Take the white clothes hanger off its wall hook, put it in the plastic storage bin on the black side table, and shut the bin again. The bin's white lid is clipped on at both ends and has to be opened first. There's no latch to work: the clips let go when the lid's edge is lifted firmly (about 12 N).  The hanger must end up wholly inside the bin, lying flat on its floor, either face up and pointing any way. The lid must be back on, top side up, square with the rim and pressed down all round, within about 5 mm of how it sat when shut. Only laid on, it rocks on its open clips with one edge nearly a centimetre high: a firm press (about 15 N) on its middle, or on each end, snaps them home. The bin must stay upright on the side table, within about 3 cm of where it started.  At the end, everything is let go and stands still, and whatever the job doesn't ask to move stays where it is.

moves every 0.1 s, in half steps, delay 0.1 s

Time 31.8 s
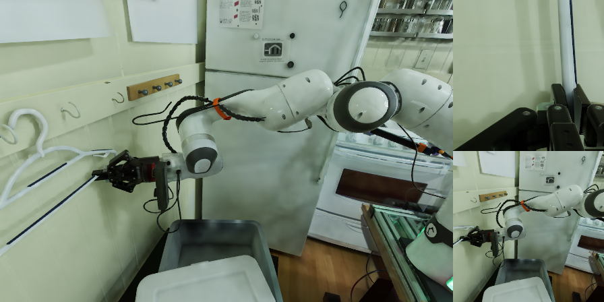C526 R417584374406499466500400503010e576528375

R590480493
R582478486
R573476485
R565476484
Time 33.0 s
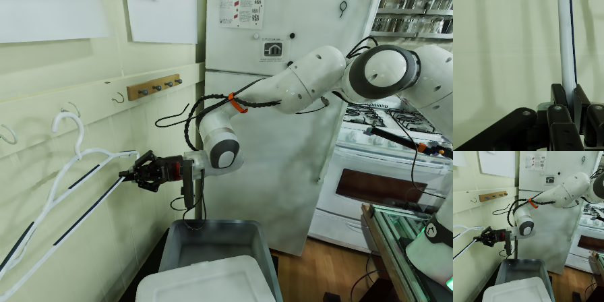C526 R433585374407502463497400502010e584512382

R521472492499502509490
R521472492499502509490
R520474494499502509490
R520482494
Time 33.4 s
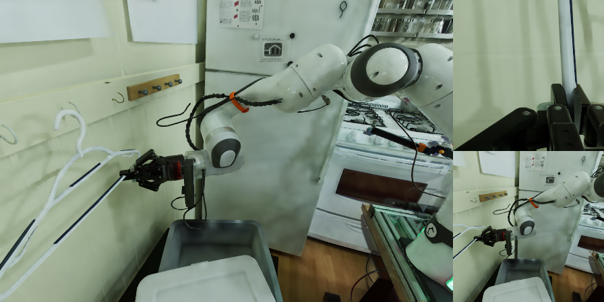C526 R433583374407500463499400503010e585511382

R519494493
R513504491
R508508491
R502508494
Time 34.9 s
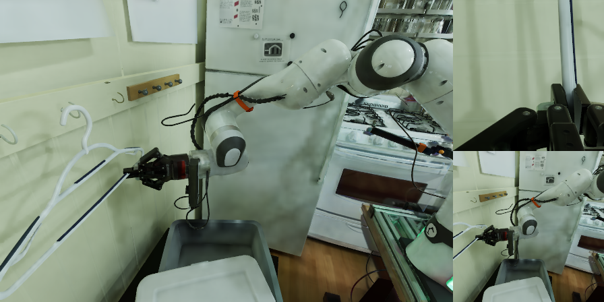C526 R436581373407499464500400502010e586508383

R496502500
R498504499
R498504499
R498504499
R513516517501502491490
R528528539502502482490
R544542558503504473490
R558546570504502467490
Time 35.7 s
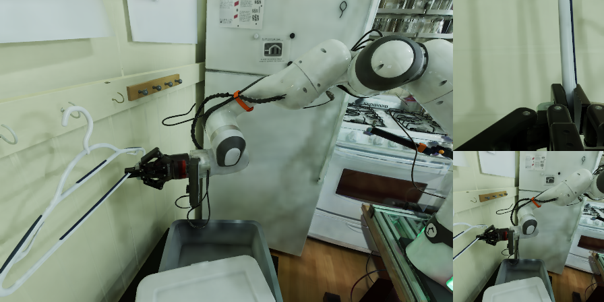C526 R437583376406501465498400502010e587508383

R568542569506500464490
R576538567507500462490
R581536563507500462490
R582538561506500461490
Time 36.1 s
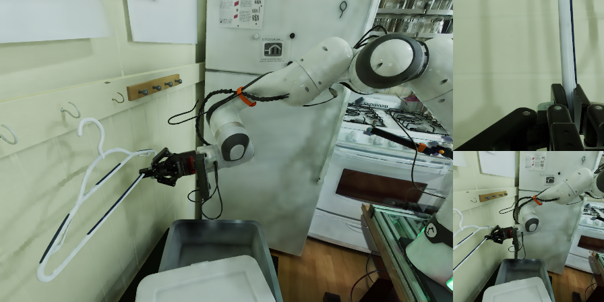C526 R443591388407515467484401500010e588506384

R570528542506498468490
R571530545506500468490
R573532549505500465490
R580538557505500463490
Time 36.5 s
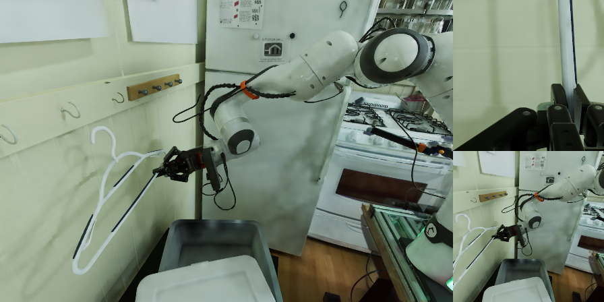C526 R450596396409528469471404498010e590503385

R570528547505500470490
R571528549505502470490
R574532551507502467490
R579538559506502464490
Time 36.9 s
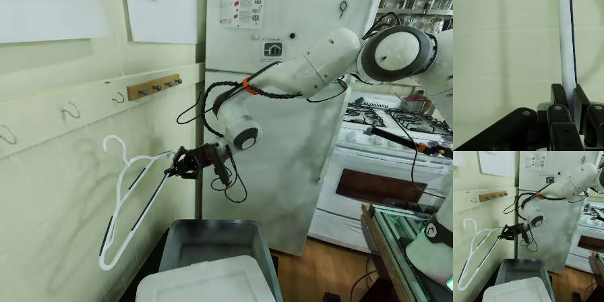C526 R457601405413540470459409497010e592501385

R567526547505502470490
R569528548505502470490
R572530550507504467490
R577536558507504462490
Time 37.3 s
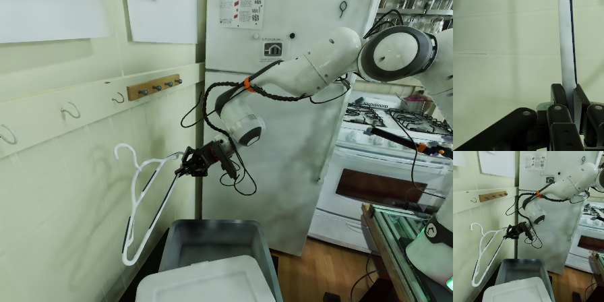C526 R464607413419551471448415496010e592500386

R564526545508504469490
R566526546508504469490
R568530550506504468490
R576536560506504464490
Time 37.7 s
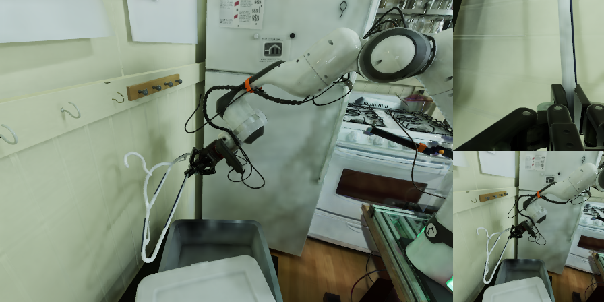C526 R471612422426562474437423494010e592500386

R564526548506504471490
R563528549506504471490
R565534551506502468490
R570540558505502465490
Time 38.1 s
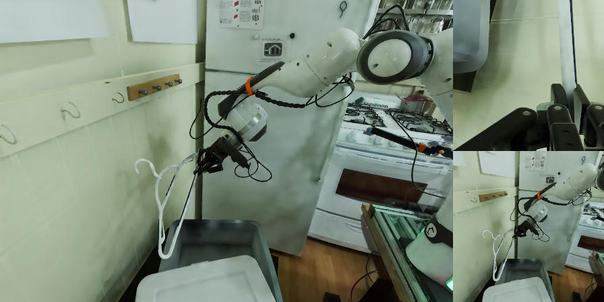C526 R478616430435572477427432493010e592501385

R558534546504502472490
R556536550503502473490
R555540556502502471490
R558544565504502467490
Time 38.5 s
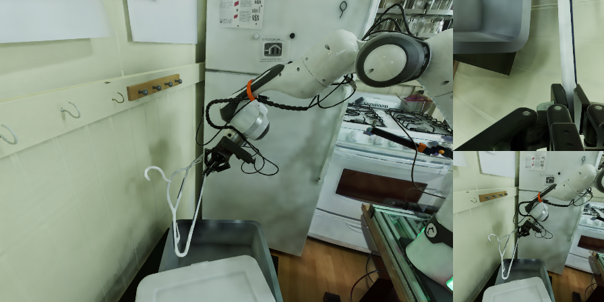C526 R487621438445581480418443493010e591501385

R544536554503502473490
R545538557503502473490
R548540559504502472490
R556544568504502467490
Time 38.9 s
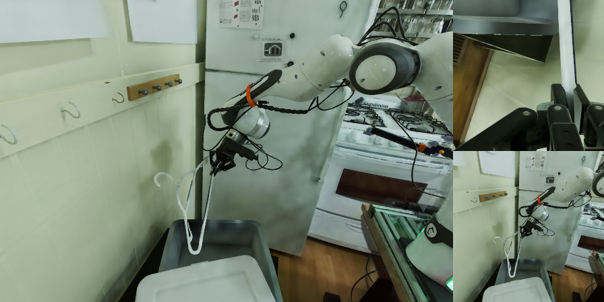C526 R494627446455588482412454493010e590505386

R545536557504502472490
R544538561504504472490
R548540563505504470490
R554546572504504467490
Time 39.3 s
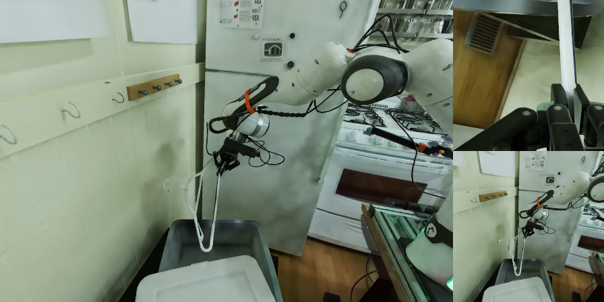C526 R501632454467593484406465493010e588509387

R545538559504502472490
R548540563504502472490
R551542565505502470490
R557546574507504467490
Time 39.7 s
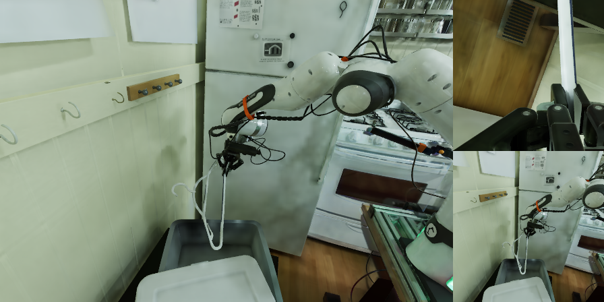C526 R507636461477596486403476494010e587515389

R545536559504502474490
R545546545504502474490
R549558531504504472490
R545566500503504476490
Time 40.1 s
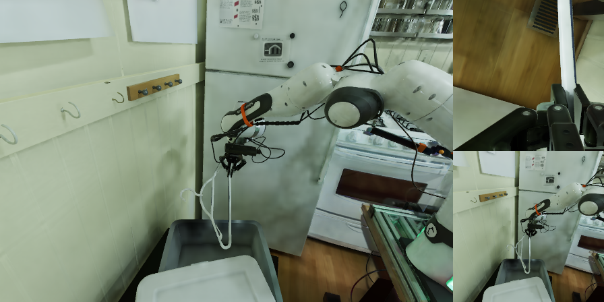C526 R514643468490599489401489494010e585523391

R538568474503502481490
R528560459504502486490
R521554447505502489490
R522548438507502493490
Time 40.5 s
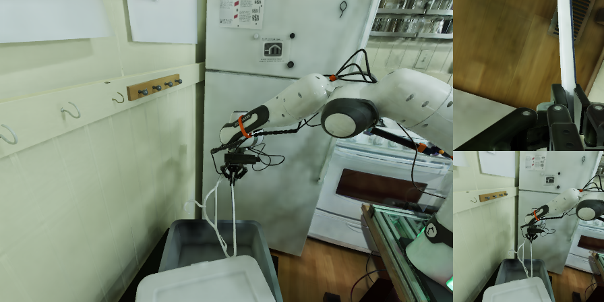C526 R517652465497599488400496495010e584529390

R524548432506502494490
R524534447
R523534441
R523532437
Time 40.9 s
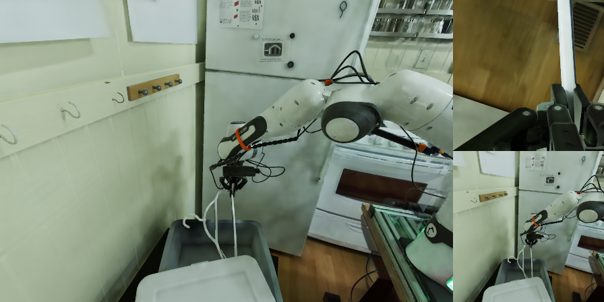C526 R517660455500600490400500494010e580529385

R523536427
R520524439
R519522432497504501490
R518520426496504502490
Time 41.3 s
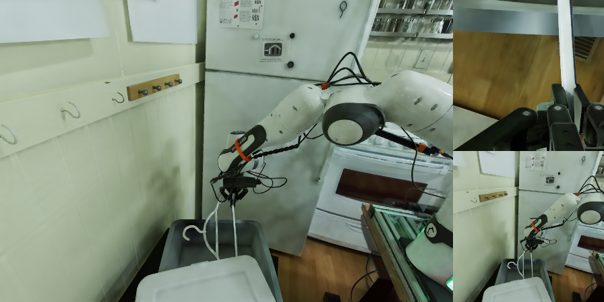C526 R518668445501600491400501494010e578529381

R519524417494504501490
R521524411492504502490
R521522407492504502490
R520518408492504502490
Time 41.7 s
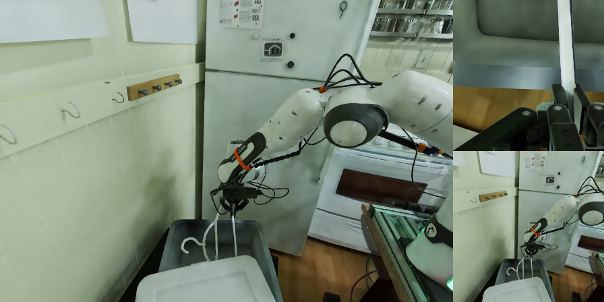C526 R519674433501599488400501494010e577530377

R520516408492504502490
R520514408490504501490
R521512411490504501490
R519518413488504500490
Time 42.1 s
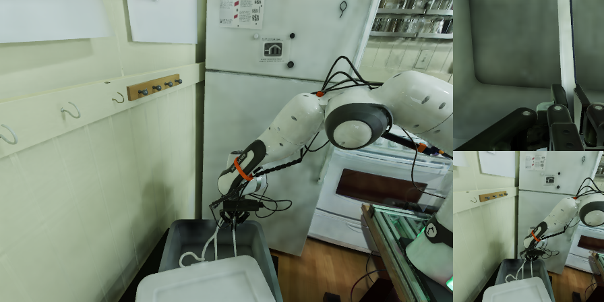C526 R519680420501599483400500494010e576530375

R518524415487504501490
R517524428487502501490
R516538437486502500490
R515554443481502500490
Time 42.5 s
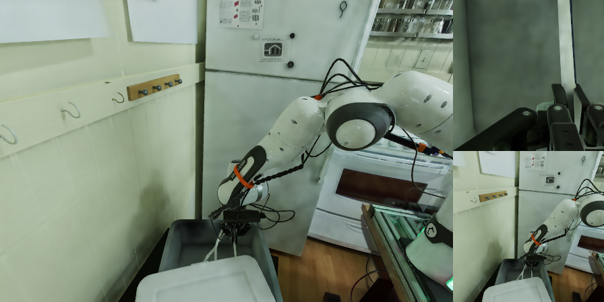C526 R520685407502597476400501495010e575531373

R514548459483502501490
R508558469480502502490
R502560478477500502490
R496552483478500505490
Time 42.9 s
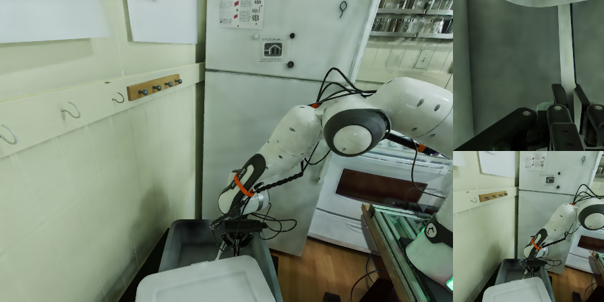C526 R523692399503595470400502496010e575536374

R495550490478500505490
R493546493481500504490
R492540495481500504490
R492536495483498504490
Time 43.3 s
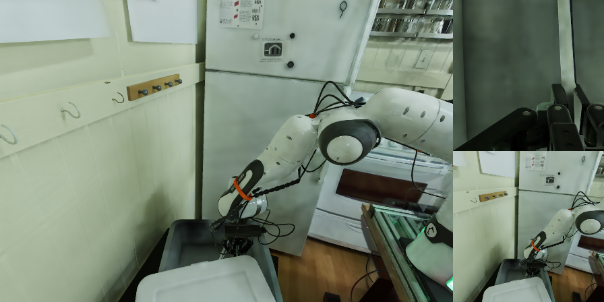C526 R523699397503593463400502497010e576544378

R493526496486498503490
R495522497488498504490
R495518497488498504490
R497518498488498504490
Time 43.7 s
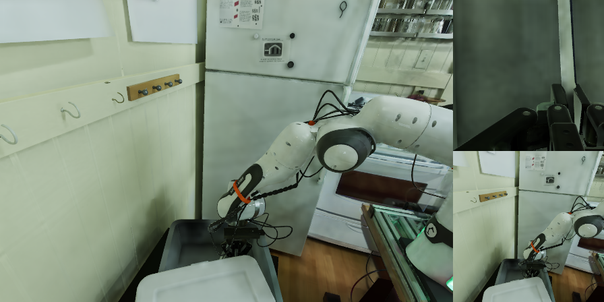C526 R523704396503591459400501497010e577549379

R498518499488498504490
R498518499489498502490
R500514500491498504490
R499508502493498503490
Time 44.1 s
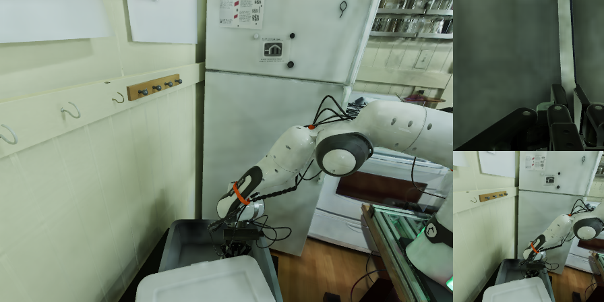C526 R522706396502590456400501497010e578553380

R499504502493498503490
R502500501494498501490
R502500501494498501490
R503500502494498501490
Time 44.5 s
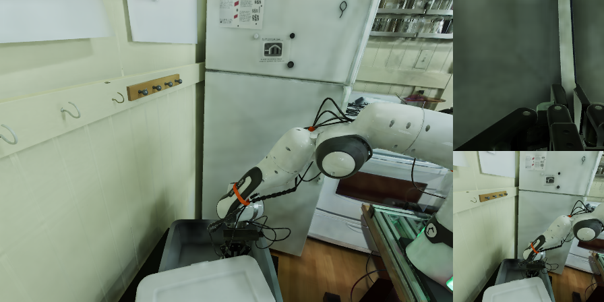C526 R522707396502590455400501497010e578554381

hold
R503500502
hold
hold
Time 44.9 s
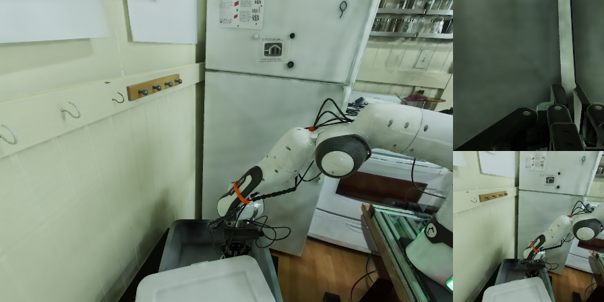C526 R522707396501588453400500497010e579555382

hold
hold
hold
hold
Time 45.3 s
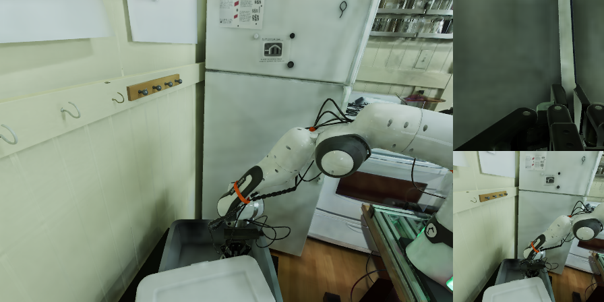C526 R522707396502588453400500496010e579555383

hold
hold
R502500501500500500514
hold
R501490506500500500514
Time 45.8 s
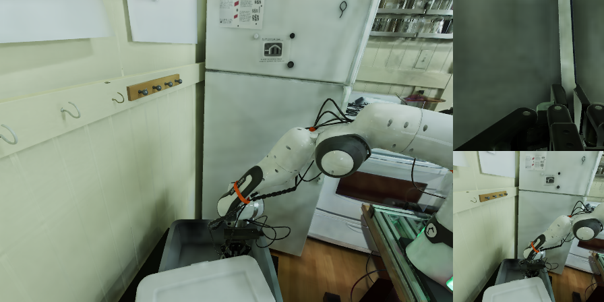C526 R522707396502588453400500496014e579555383

R501482510500500500506
R501454522
R502428534
R504390538499496509500
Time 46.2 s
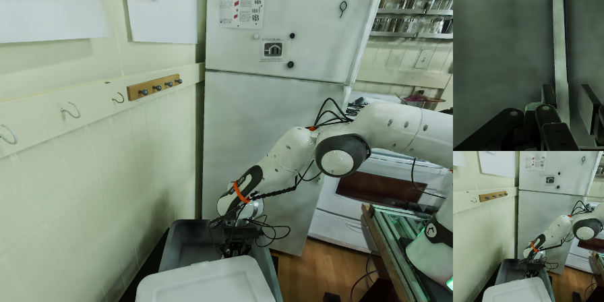C526 R521706397501588453400499496024e579554383

R508362536498492515500
R509344520496486526500
R505336503495482535500
R483356482494480543507
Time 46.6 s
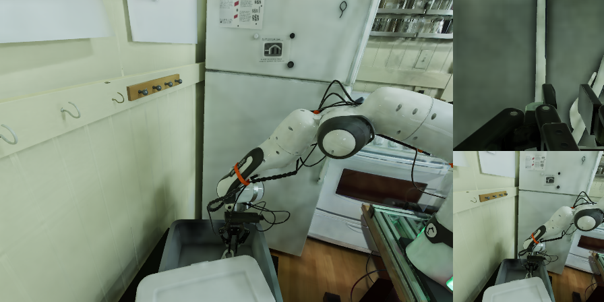C526 R518690404496588453401491490024e580542386

R464380470493480548507
R450410464495482549510
R440432464498482548500
R455456474501488536500
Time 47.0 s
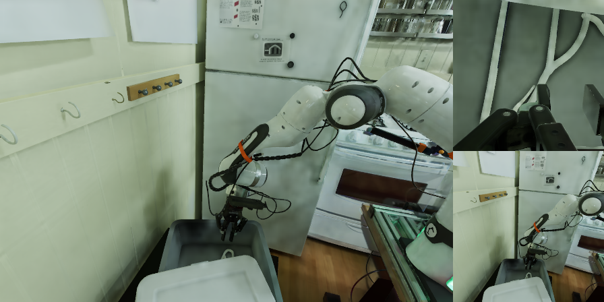C526 R512675402484584448406471480032e584529390

R453460477501488536500
R445458479500486540500
R450464485500490533500
R444462488500490538509
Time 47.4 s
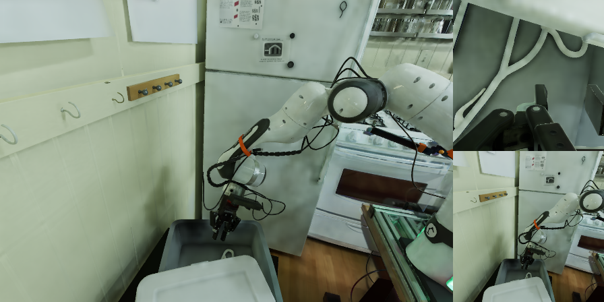C526 R503669398474579445416453472035e586527393

R434462489499488542509
R441474489497484550513
R453490489496482552505
R473510490495482553511
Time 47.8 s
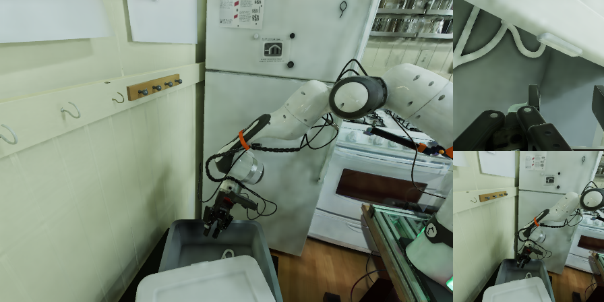C526 R494662395464572440432436464048e588528397

R485524490492482554506
R490528489492482554512
R490528489491482556506
R489526488493482557512
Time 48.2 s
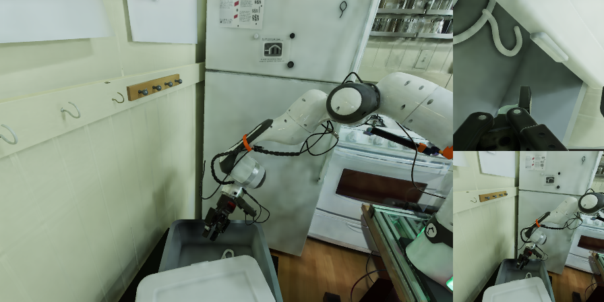C526 R493664393455560433455420459060e592535403

R486524489493482557507
R486526484495482553510
R487528483493484548500
R489526484496486540500
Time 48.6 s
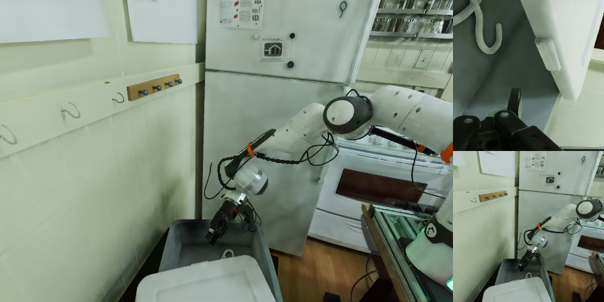C526 R494667391449544426483411459072e596546407

R489524484498490529500
R491522485499492523500
R493518484500494519500
R495516482499494516500
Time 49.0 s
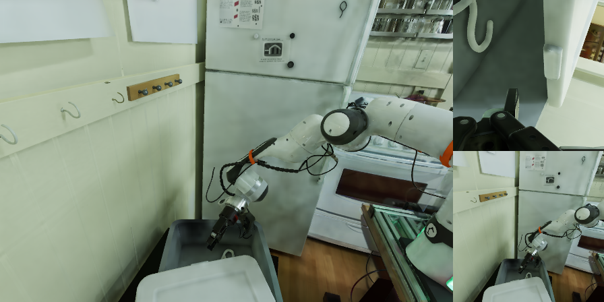C526 R493671389448536422498409459074e598555407

R497516482499494516500
R499512487500496512500
R498508492499498509500e491516487
R498506496e490510489
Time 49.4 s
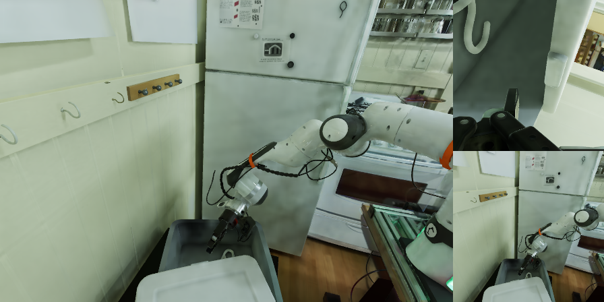C526 R493672387448532421505409460074e598559406

R497504498
R493504496
R492506495
R493506493
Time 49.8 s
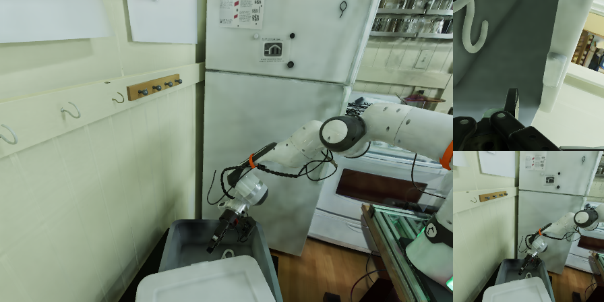C526 R494672387448531420507408460074e598560406

R496506495
hold
hold
R502500504
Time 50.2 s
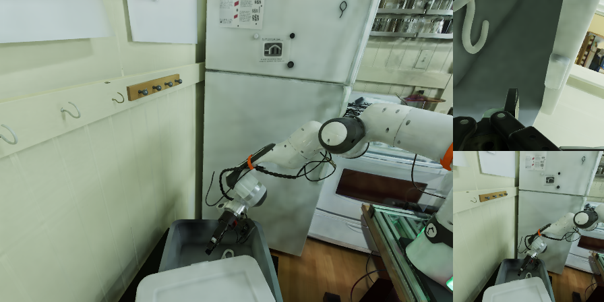C526 R493673386448531421507409460074e597560405

R502498504
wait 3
R506502487
R511508471
R515514453
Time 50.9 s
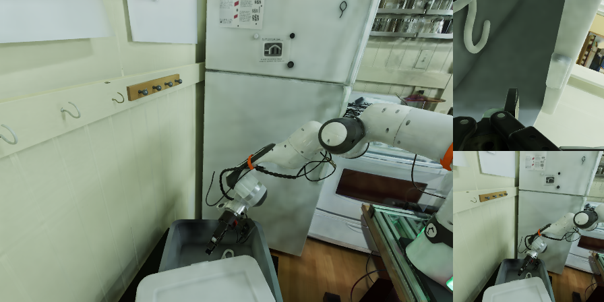C526 R493673386448531421507409460074e597560405

R518518438
R518518434
R516518434
R511512448e487472494
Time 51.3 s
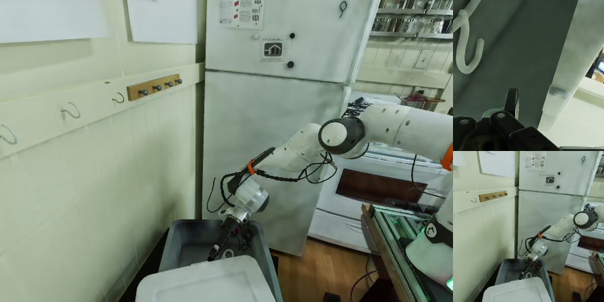C526 R496676379448529420508408462074e597561404

R507506462505502496500e485472493
R507504478506502494500
R507502488508500495500
R509500494508498495460
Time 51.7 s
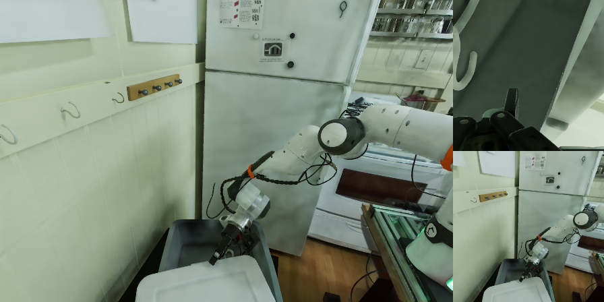C526 R496677373446527420509407463074e596561404

R509498496509498494460
R509498496509498494460
R509498496507498493460
R509498494506498494460
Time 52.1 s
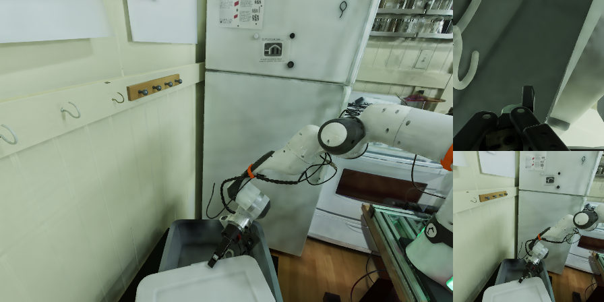C526 R496677374446528420508408462048e595560404

R508498491503498495460
R508500491502498497466
R507502493501500498472
R506508494501500498472
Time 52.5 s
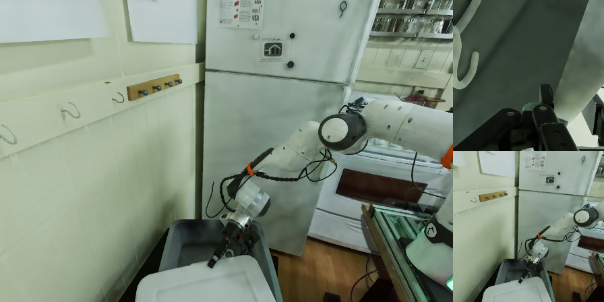C526 R496676374447531421507409460027e595557404

R503510495500500500472
R502508497
R500508500
R500508500
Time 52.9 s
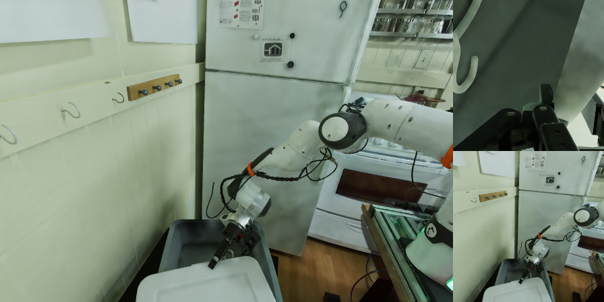C526 R497676373447531421506408460027e595556404

R499508502
R501492506491500499490
R502476508483500497490
R509454527474504493490
R514434545464506489490
R521428572467512489490
R525428596474516488476
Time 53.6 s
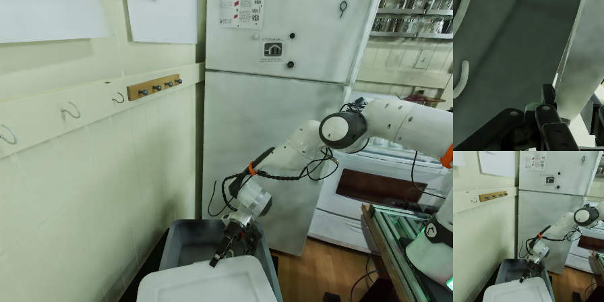C526 R499673374447526419503405468023e596556406

R524430600481516488477e530452535
R525430603484516488478e528442534
R526430601486518484479
R526432597487518483490
